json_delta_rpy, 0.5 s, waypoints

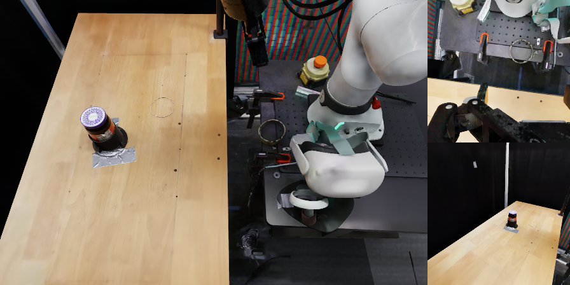R 262 60 360, -30 -19 -94, -16 98 -14, 88. Camera 320 480 745, 3 -46 -89, -100 -7 0

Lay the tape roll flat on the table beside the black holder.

{"arm": {"position": {"x": -10.7, "y": -10.8, "z": -42.4}, "grip": 0.47}}
